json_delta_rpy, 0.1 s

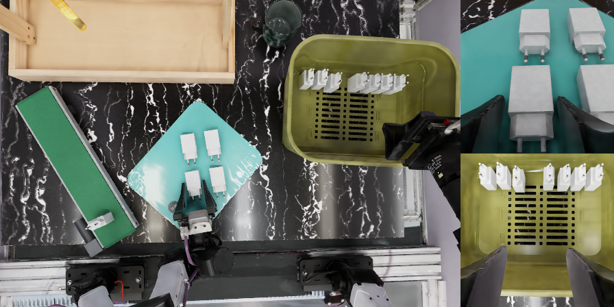R 360 -334 275, 77 -4 -63, -6 -100 0, 56. L 238 72 21, 99 14 -9, 14 -99 -1, 51. Camera 313 0 741, 1 -4 -100, -2 -100 4

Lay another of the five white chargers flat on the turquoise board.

{"right": {"grip": 0.64}, "left": {"position": {"x": 2.4, "y": 4.8, "z": 19.4}, "rotation": {"roll": -0.1, "pitch": 1.2, "yaw": -0.2}}}
